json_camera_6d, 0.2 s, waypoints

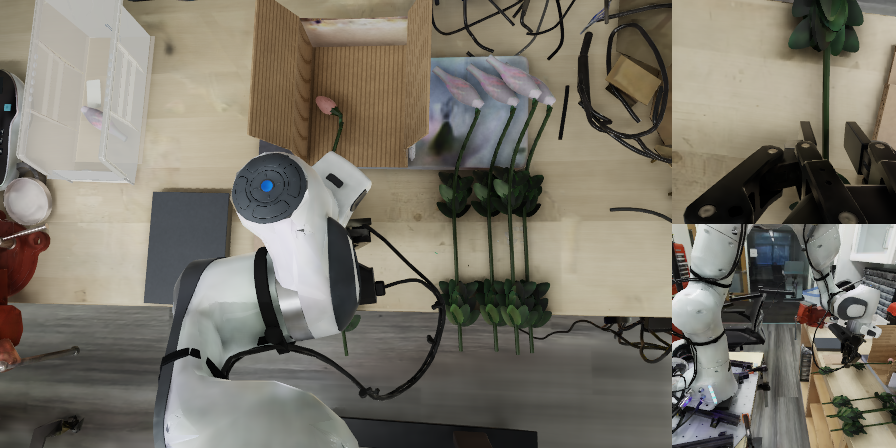R -8 35 832, 16 20 97, -98 11 14, 29. Camera 865, -15 -12 -98
{"arm": {"position": [-0.008, 0.035, 0.832], "rotation": [0.079, 0.974, -0.212, -0.985, 0.110, 0.136], "gripper": 0.029}}

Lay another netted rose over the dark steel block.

{"arm": {"position": [0.038, 0.024, 0.768], "rotation": [0.074, 0.974, -0.215, -0.985, 0.105, 0.134], "gripper": 0.029}}
